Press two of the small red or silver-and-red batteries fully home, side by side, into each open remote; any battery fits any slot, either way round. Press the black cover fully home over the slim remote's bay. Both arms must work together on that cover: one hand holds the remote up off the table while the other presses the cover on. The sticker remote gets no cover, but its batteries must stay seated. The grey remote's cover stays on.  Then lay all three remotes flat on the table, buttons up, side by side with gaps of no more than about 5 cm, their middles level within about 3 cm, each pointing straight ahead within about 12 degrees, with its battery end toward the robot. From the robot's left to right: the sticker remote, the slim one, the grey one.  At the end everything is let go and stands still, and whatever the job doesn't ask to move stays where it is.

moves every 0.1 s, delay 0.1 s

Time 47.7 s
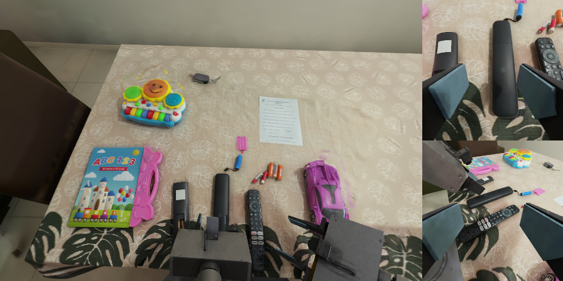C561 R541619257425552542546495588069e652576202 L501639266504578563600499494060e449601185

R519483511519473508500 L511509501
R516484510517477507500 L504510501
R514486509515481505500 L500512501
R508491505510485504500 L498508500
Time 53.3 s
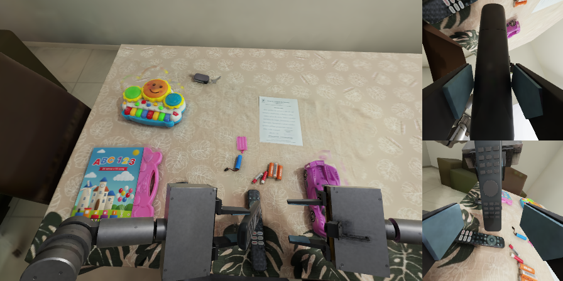C561 R540611263405528512501465594069e649571210 L516605260594534509505460592046e434600196

R489504500 L501496500496498495490e486504499
R497501499 L499502499
hold
hold
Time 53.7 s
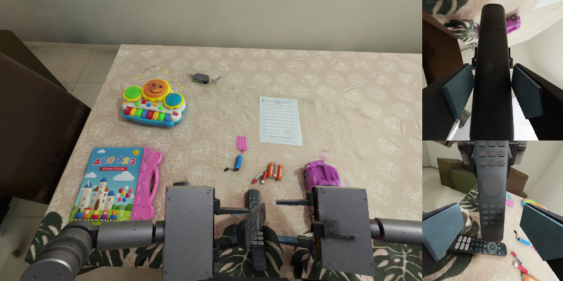C561 R536612263405528511501465594069e645572211 L517604260595528510501465594046e432601195

hold
R491504501501500499500
R482507502
R477508501
R477509501
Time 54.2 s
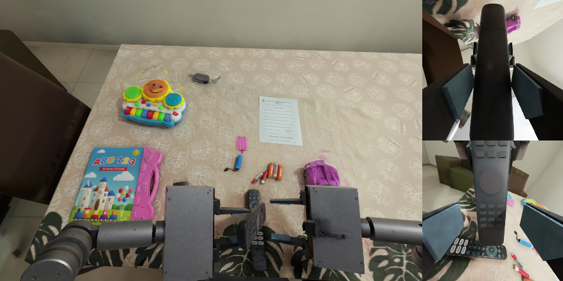C561 R532614264405529512501464593069e642574212 L517604260596528510501465594046e432601195

R480507501500500499500
R484505501
R492502500
R497501500
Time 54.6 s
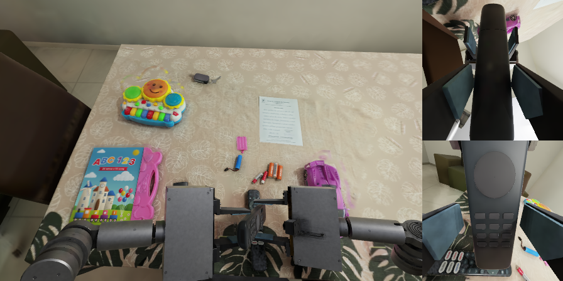C561 R524617265405529512501464593069e636576214 L517604260596528510501465594046e432601195

R499500500500500500460
R500500500500500500460
R500500500500500500460
R500500500500500500460
